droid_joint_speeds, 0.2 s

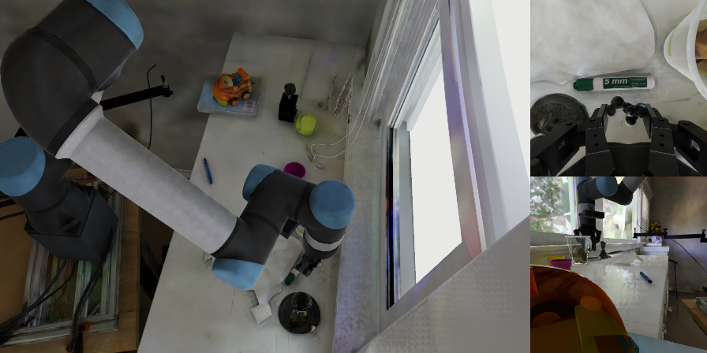R joints -201 -57 93 -125 -90 193, 654 -106 60, 0 0 -100, 56 83 0, 39. Camera 567 -425 933, -4 52 -85, 100 8 0

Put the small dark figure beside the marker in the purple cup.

[0.17, -0.24, -0.31, 0.56, 0.00, 0.17, 1.00]
